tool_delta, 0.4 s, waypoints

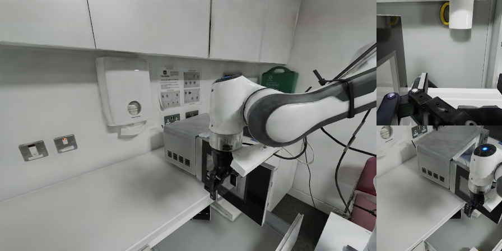R 108 345 386, 5 100 4, -79 7 -61, 88. Camera 534, 0 31 95, 100 1 0

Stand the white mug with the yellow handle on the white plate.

R528519574501500500500
